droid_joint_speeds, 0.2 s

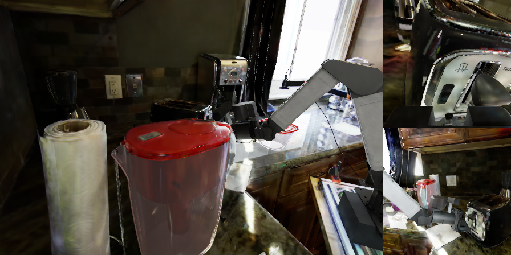R joints -8 116 60 37 9 -10, 523 -109 50, 90 -29 -33, -22 -95 22, 9. Camera 343 607 401, 31 -88 -37, -93 -35 4

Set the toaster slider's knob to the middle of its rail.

[-0.07, -0.07, -0.13, 0.07, -0.10, -0.04, 0.90]
